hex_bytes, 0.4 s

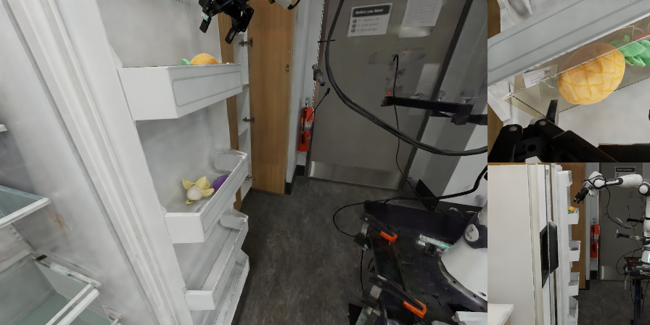R -74 -65 630, -57 80 21, -61 -24 -76, 88. Camera 413, -2 45 89, 100 4 0

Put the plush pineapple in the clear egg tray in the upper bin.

8937C06D1801821807000
